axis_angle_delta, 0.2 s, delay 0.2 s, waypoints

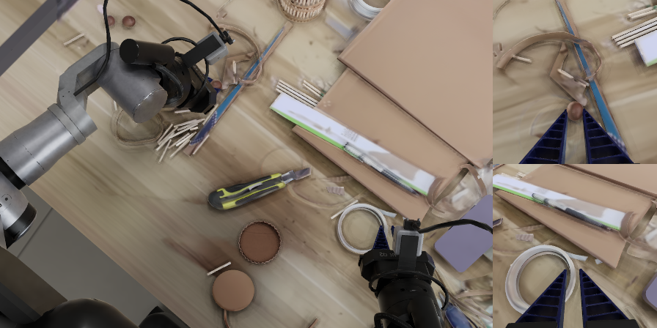R 423 -99 25, 63 47 -62, 59 -81 0, 19. L 452 330 17, 54 -16 -82, -29 -96 0, 22. Camera 171 32 1023, 19 14 -97, 61 -79 0

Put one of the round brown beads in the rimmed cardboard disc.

right position: -0.4 -0.2 2.0; rotation: -0.19 0.16 0.97 0.2; gripper: 2.0
left position: -0.2 -0.3 2.7; rotation: -0.86 -0.33 0.38 0.1; gripper: 1.3
